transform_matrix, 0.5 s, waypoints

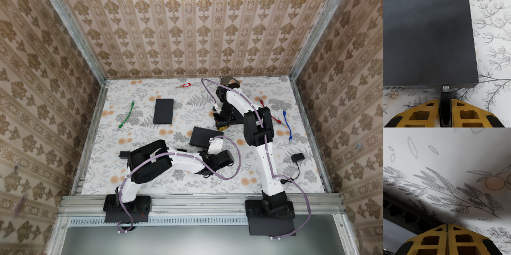R 385 -109 22, -30 17 -94, 28 -93 -25, 0. L 251 -73 22, 68 -14 -72, -21 -98 -1, 8. Camera -161 -9 975, 50 5 -86, 4 -100 -3
right matrix: 0.913 0.279 -0.296 0.385 0.337 -0.926 0.168 -0.109 -0.228 -0.253 -0.940 0.022; gripper: 0.000
left matrix: 0.699 -0.214 0.682 0.251 -0.160 -0.977 -0.142 -0.073 0.697 -0.009 -0.717 0.022; gripper: 0.008

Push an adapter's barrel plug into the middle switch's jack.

right matrix: 0.883 0.259 -0.392 0.355 0.344 -0.924 0.165 -0.106 -0.319 -0.281 -0.905 0.022
left matrix: 0.656 -0.153 0.739 0.279 -0.083 -0.988 -0.131 -0.073 0.751 0.024 -0.660 0.034; gripper: 0.000
